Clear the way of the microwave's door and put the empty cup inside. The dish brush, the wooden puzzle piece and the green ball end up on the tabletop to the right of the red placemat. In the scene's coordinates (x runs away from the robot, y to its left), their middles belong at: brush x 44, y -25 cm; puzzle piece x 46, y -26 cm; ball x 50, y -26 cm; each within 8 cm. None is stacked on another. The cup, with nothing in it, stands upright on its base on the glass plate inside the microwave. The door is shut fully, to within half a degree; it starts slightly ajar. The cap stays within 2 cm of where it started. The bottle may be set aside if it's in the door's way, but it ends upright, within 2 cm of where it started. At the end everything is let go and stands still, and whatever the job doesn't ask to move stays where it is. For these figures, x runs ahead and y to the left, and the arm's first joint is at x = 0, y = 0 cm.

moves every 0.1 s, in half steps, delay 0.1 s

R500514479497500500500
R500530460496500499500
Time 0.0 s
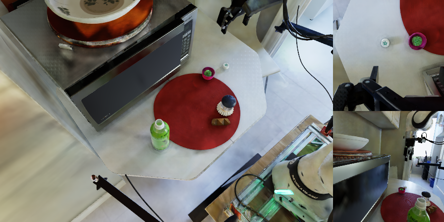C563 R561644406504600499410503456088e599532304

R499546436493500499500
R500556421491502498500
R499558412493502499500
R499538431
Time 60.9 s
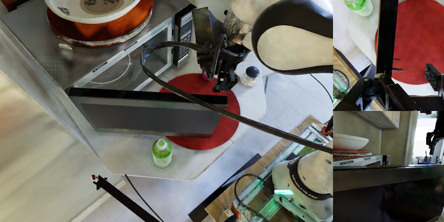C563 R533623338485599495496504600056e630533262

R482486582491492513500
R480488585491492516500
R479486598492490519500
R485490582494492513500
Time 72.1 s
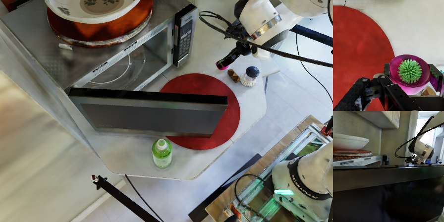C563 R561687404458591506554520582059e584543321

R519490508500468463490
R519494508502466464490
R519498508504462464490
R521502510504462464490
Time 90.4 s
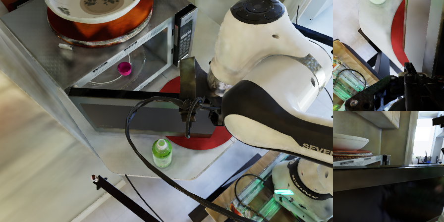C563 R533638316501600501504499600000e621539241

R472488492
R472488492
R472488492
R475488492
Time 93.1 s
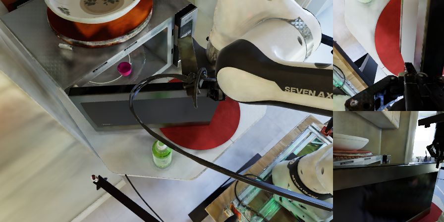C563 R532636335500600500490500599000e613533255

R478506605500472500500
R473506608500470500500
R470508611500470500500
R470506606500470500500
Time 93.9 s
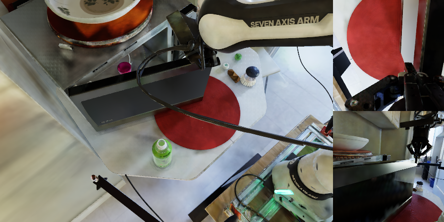C563 R527635361500600500464500593000e603528277

R453510607500468500500
R452510602500470500500
R448510603499470502500
R446512603499470502500
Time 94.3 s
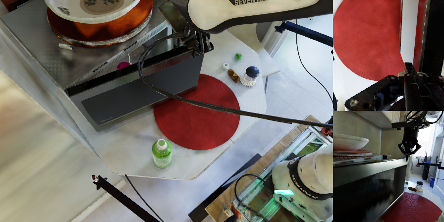C563 R522635373500600500452500588000e598529289

R449510596500472500500
R449510593498472499500
R451510585497472497500
R455510574497474497500
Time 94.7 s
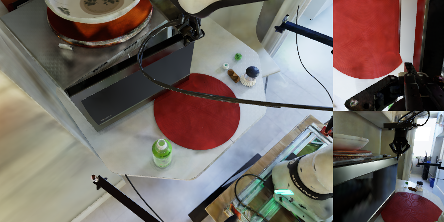C563 R514635386499600501440499580000e593532302

R465510559497480497500
R470510551498484499500
R474510543498484499500
R476508537498486499500
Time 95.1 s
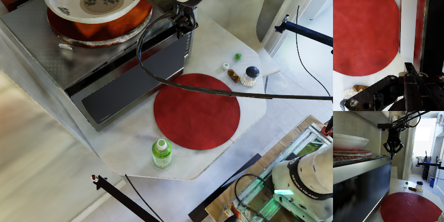C563 R510636392499600501435499576000e591535309

R477508533497486497500
R482508527497488497500
R482510524500490497500
R483510523500490497500
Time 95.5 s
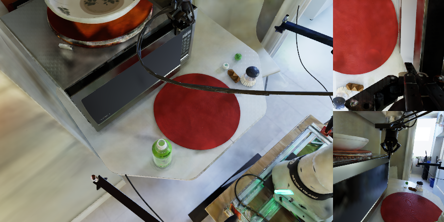C563 R508635395499600500432499574000e589537312

R483510523500490497500
R483510523498490499500
R487510518498492499500
R491510513500492497500
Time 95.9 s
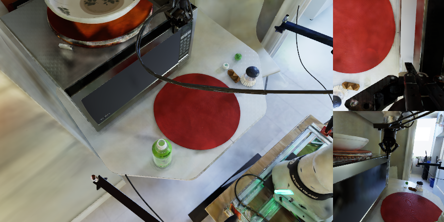C563 R506635397498600500431499572000e588538314

R494510510500494497500
R495510509500494497500
R495510509
R495510509
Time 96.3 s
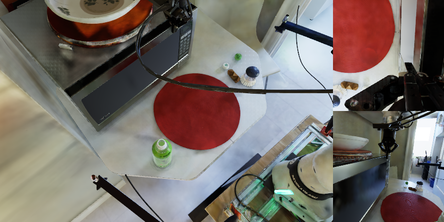C563 R506636397499600500430499572000e588538314

R495510509
R493508508
R493504508
R492500506
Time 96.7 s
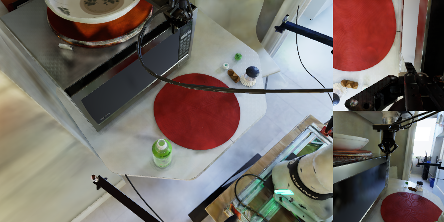C563 R507637398501600499429501570000e587539315

R492498506
R492498506
R492498506
R492498506
R492498506
R492498506
R492498506
R509496489
R525494474
R538492446
R552492421
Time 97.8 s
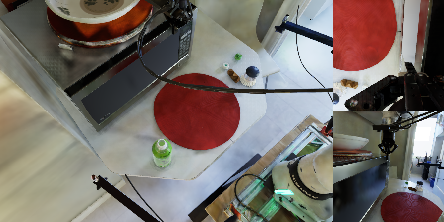C563 R507637397501600499428501570000e588538314

R563492399
R552494384500504503514
R539500375500506503510
R526506372500508503507
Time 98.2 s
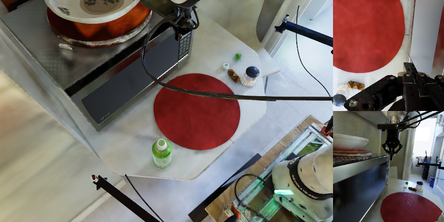C563 R510637386501600500427501569012e591534307

R523506399500508503500
R517510401500510503506
R512510400500512503508
R507514390500514503506
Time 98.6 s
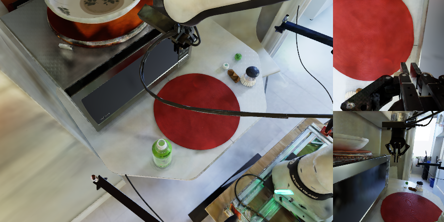C563 R509638374501600499427502568018e592532299

R512510410502512504500
R511510407502512504507
R514510404502514504508
R512512394500514503506
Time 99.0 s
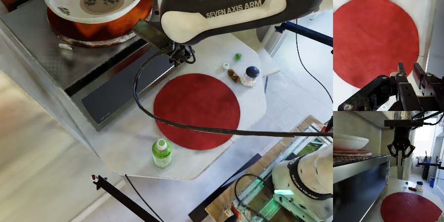C563 R506639362501600499428501569026e593531294

R515508412500512503500
R513508411500512503508
R513510408502514504508
R509514400502514504506
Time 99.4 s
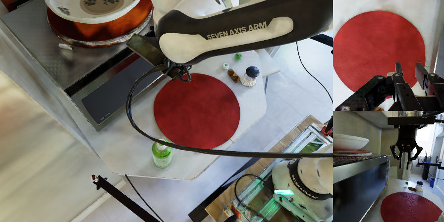C563 R503641350501600499428502570034e594530289

R515512418503514503500
R516512416503514503508
R516512414502514501508
R511514404500514503508
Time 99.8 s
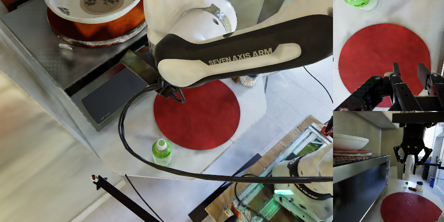C563 R500642339501600499429501570042e595529285

R515510424500512503500
R514512422502514504507
R514512420503514503507
R511516407503514503507
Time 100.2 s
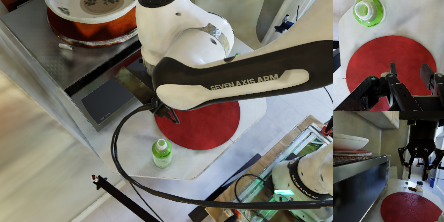C563 R497644325501600499430501571049e596529281

R516512426503514503500
R516512429503514503507
R519512438500514503507
R518512439500514503507
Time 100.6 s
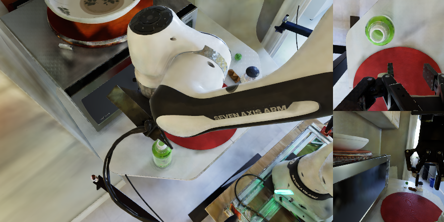C563 R495645316501600499430501572056e596529279

R518512445500514503500
R521510454503514503500
R521510463503512503500
R523508470503512503500
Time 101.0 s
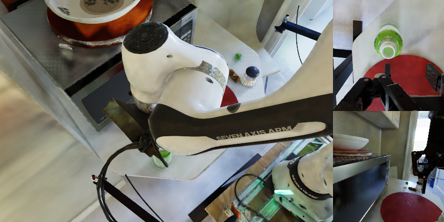C563 R493646308501600499431501572056e596529277

R525508474503512503500
R525508477502512501500
R525508480502512501500
R525506480500512503500
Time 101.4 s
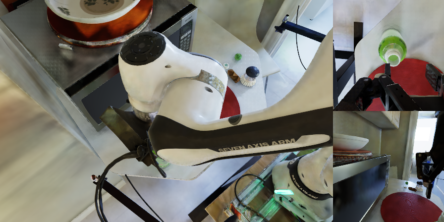C563 R493647304501600499431501572056e596529277

R524508481500514503500
R526506485502512501500
R528506492503512503500
R528506495503512503500
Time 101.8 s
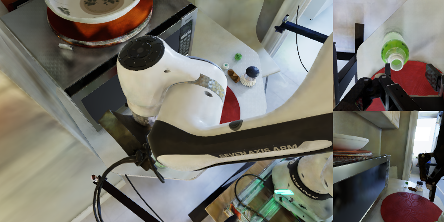C563 R492647303501600499431501573056e596529277

R528506498503512503500
R530506499503512503500
R530506499502512501500
R527504499502510501500
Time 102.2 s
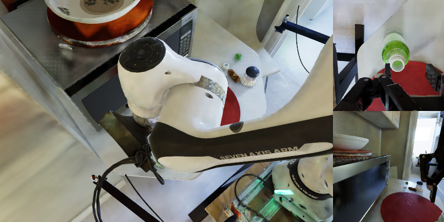C563 R494648302500600499433501575056e597529275

R520500501503506503500
R513498503
R506498502
hold
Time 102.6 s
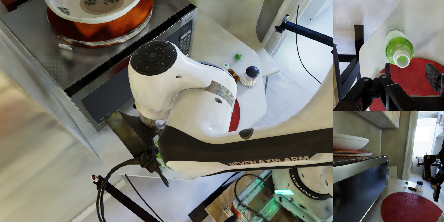C563 R496647303499600500435499576056e599529273

hold
R494502498
R494502498
R494502498
R494502498
R494502498
R496502499
R496502499
R496502499
